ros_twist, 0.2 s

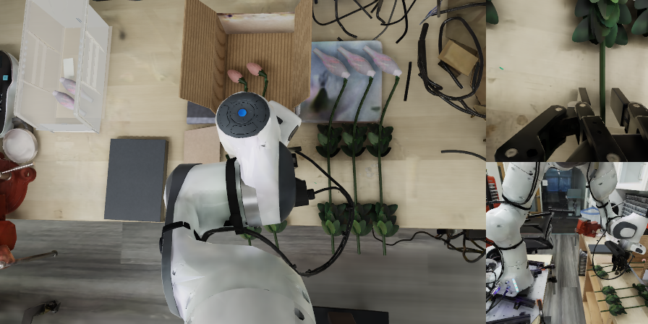R 542 75 22, -15 1 -99, -15 99 3, 29. Camera 469 -8 865, 12 15 -98, 2 -99 -15

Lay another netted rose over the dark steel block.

twist: {linear: {x: 0.016, y: -0.004, z: 0.117}, angular: {x: -0.01, y: -0.01, z: 0.00}}
gripper: {position: 0.029}
